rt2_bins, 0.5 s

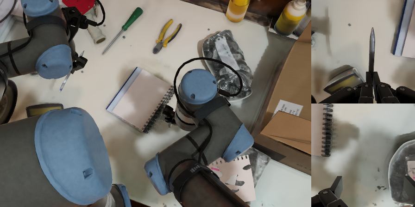R 375 36 187, 0 0 -100, -6 -100 0, 88. L 430 413 218, 0 -1 -100, -5 -100 1, 4. Camera 70 14 1135, 35 13 -93, 35 -94 0

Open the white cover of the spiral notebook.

0 178 202 102 128 128 111 0 106 225 162 129 128 120 255
